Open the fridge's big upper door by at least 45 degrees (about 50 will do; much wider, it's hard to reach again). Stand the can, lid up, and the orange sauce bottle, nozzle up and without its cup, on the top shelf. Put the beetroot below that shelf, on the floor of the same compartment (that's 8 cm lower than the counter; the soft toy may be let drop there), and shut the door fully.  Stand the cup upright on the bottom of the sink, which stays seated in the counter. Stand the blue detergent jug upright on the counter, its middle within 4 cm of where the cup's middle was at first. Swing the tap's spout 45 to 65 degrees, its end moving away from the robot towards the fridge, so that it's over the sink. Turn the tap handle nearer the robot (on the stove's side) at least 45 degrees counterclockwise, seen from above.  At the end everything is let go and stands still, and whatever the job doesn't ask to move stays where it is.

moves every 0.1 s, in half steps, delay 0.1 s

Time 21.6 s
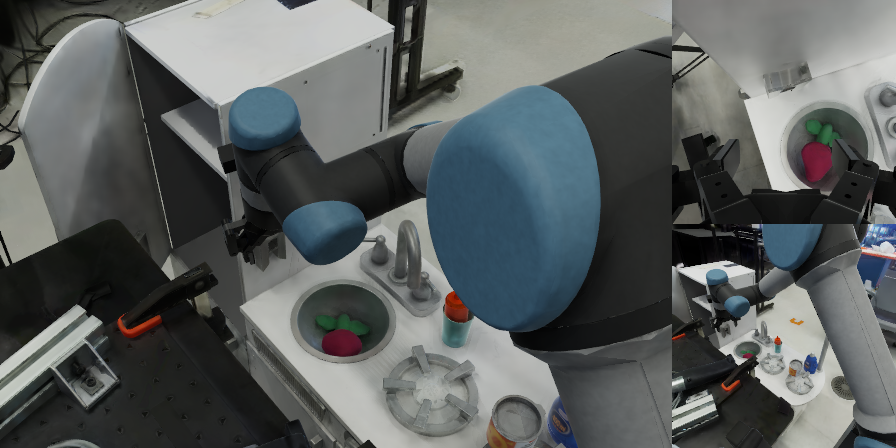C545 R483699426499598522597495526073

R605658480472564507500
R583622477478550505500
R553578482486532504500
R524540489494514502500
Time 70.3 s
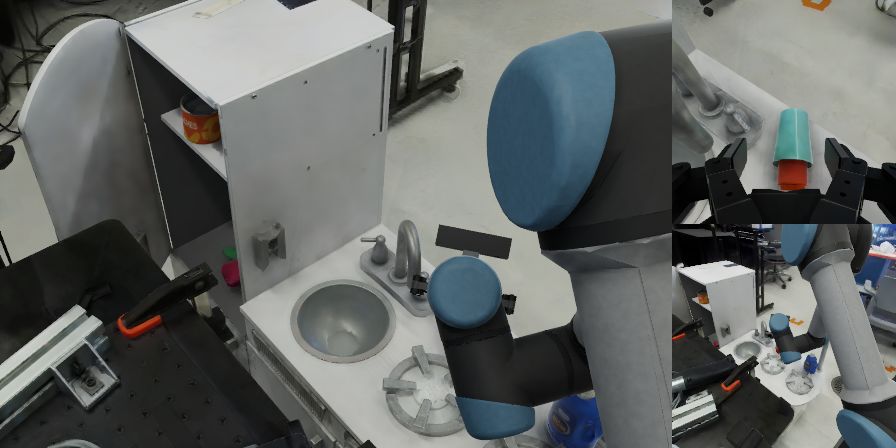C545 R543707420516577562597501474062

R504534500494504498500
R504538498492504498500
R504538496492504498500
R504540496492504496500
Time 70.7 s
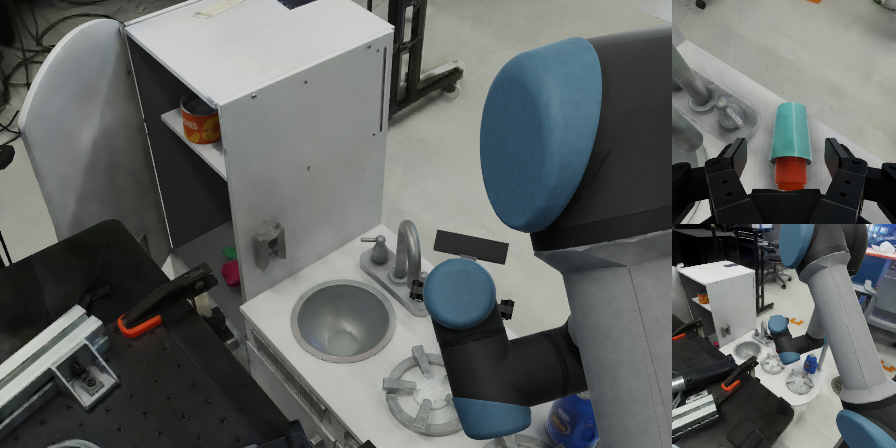C545 R544712420518579559596499472062

R504540498492504496500
R504536496492502498500
R506534502
R508534508
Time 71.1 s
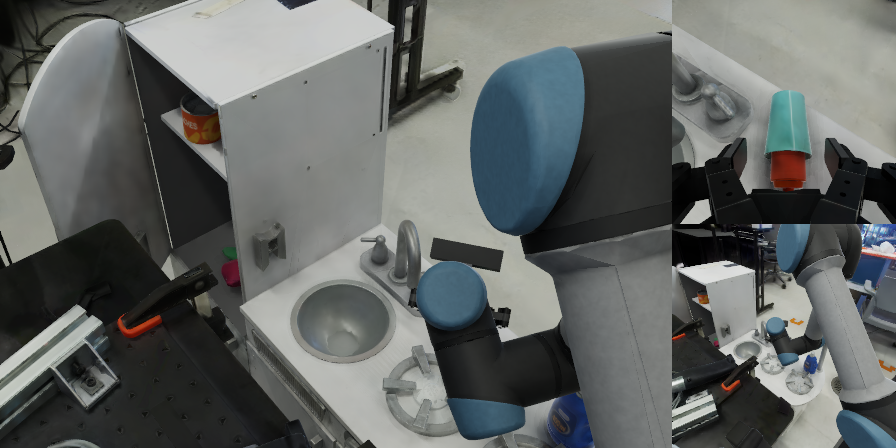C545 R545717420520581555595496470062

R508536514
R508536514
R508536514
R508530510
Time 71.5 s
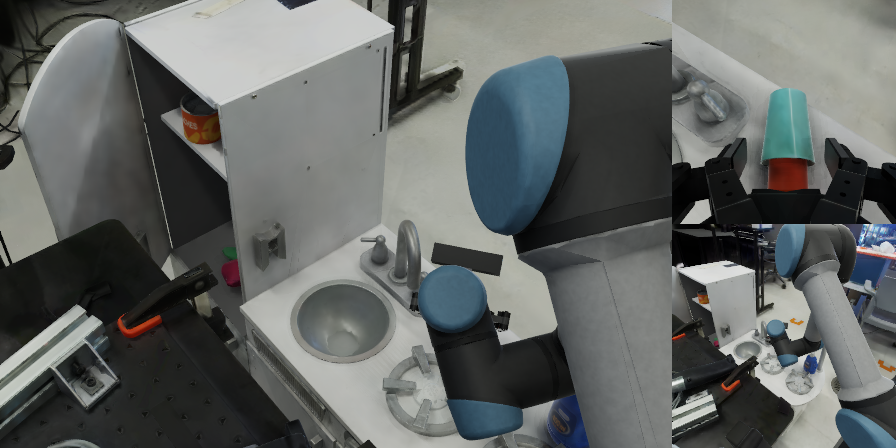C545 R546722423520581555595496470062

R506526508
R506524508
R504518506
R504512502
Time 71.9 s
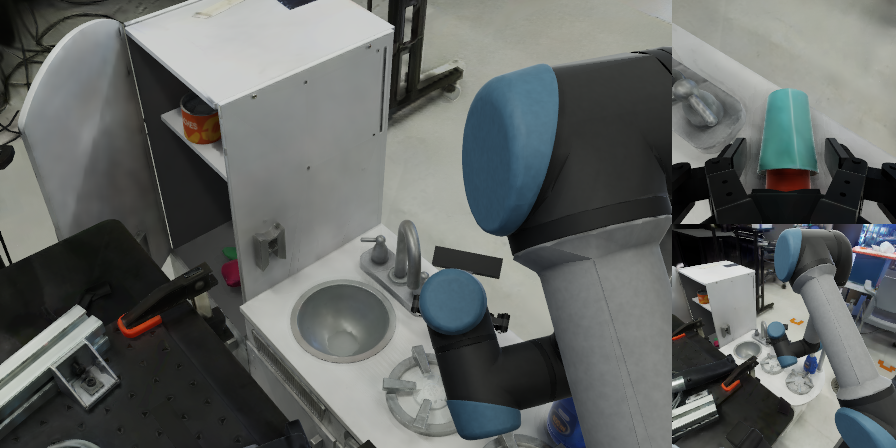C545 R547726425520581555595496470062

R502504498
R502502498
R500500498500500500460
R500498498500500500460
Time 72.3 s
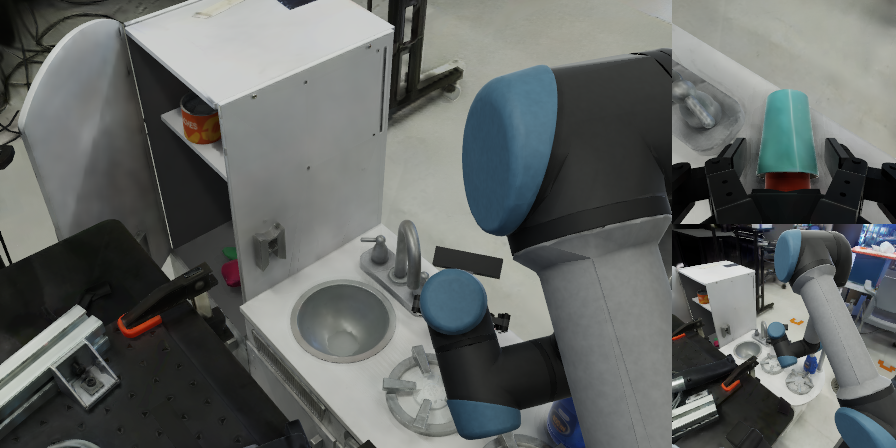C545 R547725425520581555595496470061

R502496498500500500460
R502492498498500500460
R502492496498500500460
R500492498498500500460
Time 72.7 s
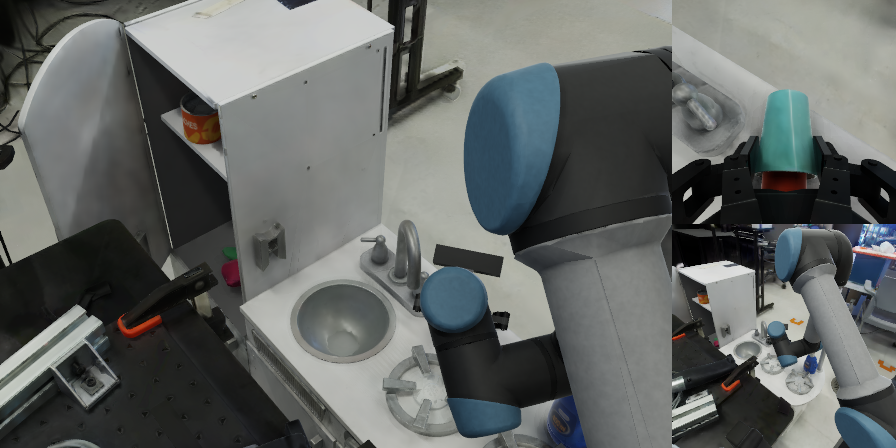C545 R547724425521581555595496470043

R498486492500500500460
R496478488
R497472484
R497472484
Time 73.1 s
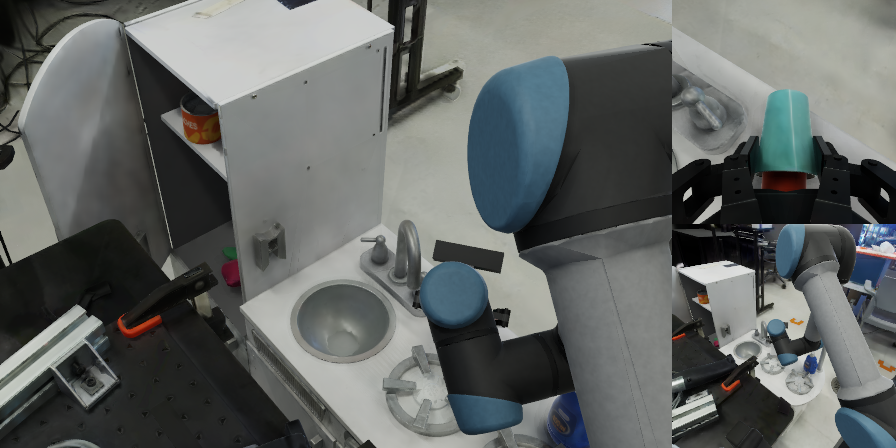C545 R546721424520581555595496470043

R496476486
R495476484
R495476484
R495472482
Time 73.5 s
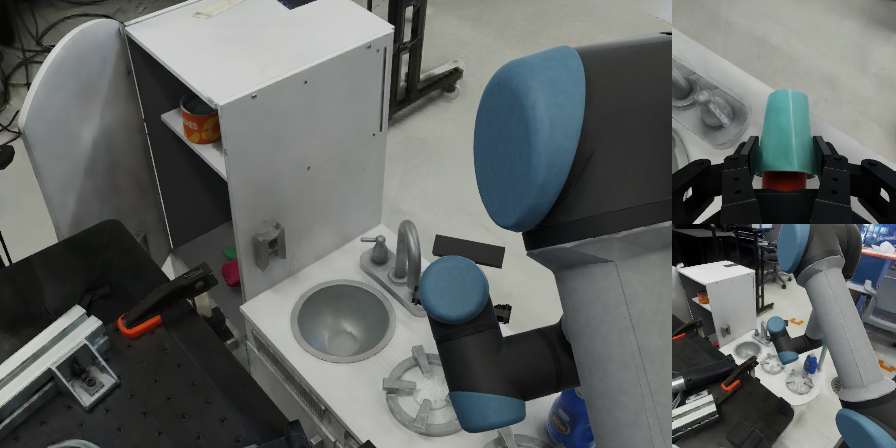C545 R545716421520581555595496470043

R497472484
R496476486
R498488490
R500498494
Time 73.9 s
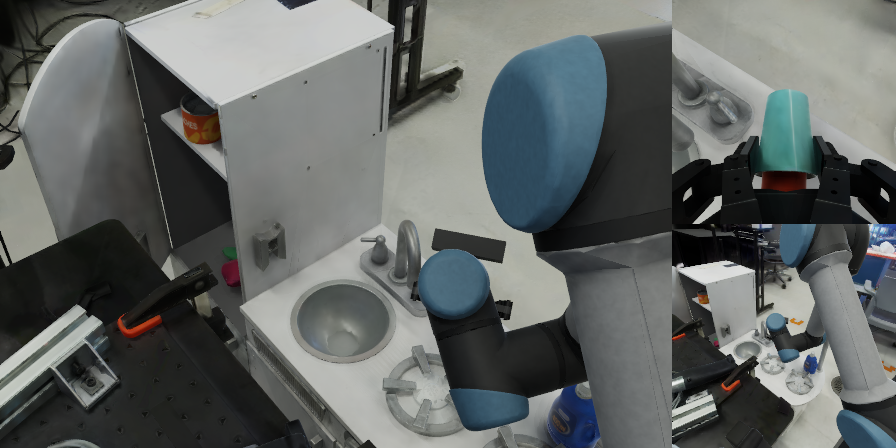C545 R544711420520581555595496470043

R502502496
R502502496
R500502496
R500502496
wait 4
R498494492502510506490
R495486482506522514490
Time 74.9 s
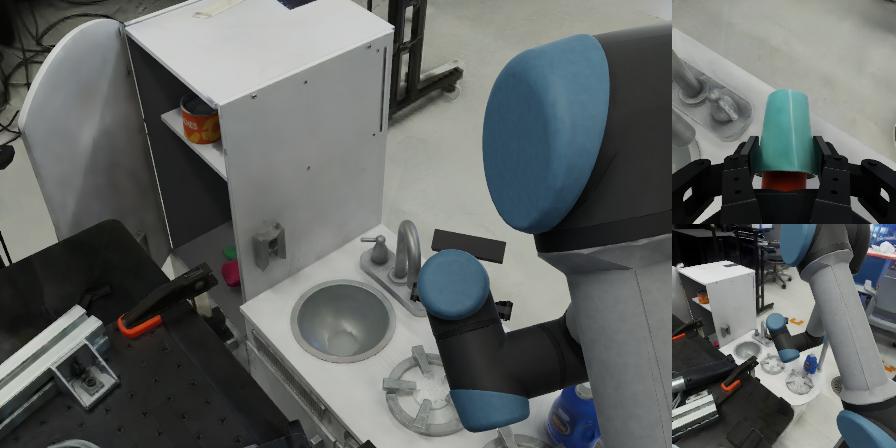C545 R544711419521581555595497469043

R495482480507526516490
R493480480507526516490
R493480480505524516490
R493480480505524516490
